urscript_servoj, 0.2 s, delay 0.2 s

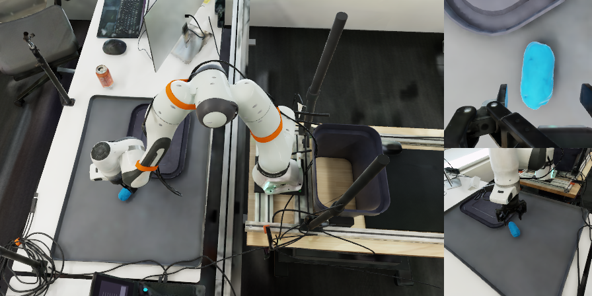R joints -8 30 19 -113 -18 141 -37, -114 606 77, 2 0 -100, -51 -86 -2, 79. Camera -618 160 1478, 45 3 -89, 7 -100 0
servoj([-0.1383, 0.5302, 0.3369, -1.9681, -0.3066, 2.4661, -0.6372])
rq_move(24)

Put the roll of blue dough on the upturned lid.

servoj([-0.1358, 0.5522, 0.3358, -1.9554, -0.2740, 2.4761, -0.6454])
rq_move(23)
